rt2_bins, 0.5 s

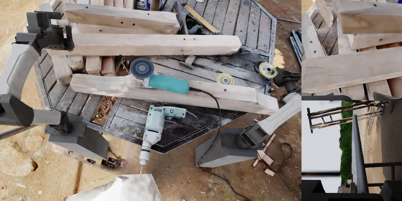R 431 -687 4, 98 19 -3, -3 0 -100, 36. L 339 442 214, 74 2 -67, 1 -100 -1, 74. Camera -214 6 901, 41 2 -91, 7 -100 1

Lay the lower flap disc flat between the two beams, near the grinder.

0 129 126 140 121 122 128 255 128 128 128 128 128 128 0
